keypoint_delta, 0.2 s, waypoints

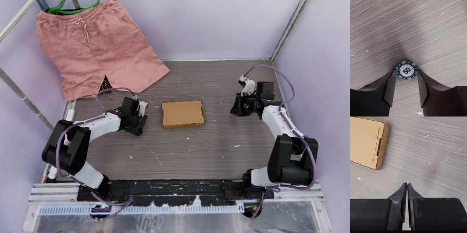R 252 832 505, -43 70 57, 90 28 33, 0. L -196 927 455, 17 90 40, 93 0 -38, 39. Camera 944, -1 87 50, 100 1 0

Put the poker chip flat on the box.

L500500501495500504506500499
